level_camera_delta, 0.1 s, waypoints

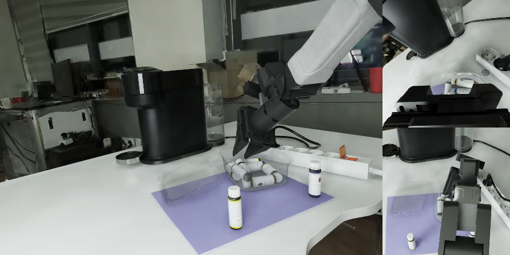R 112 230 645, -47 62 63, 88 39 26, 34. Camera 294, -2 22 97, 100 9 0

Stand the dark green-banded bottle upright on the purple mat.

R500517501500500500501
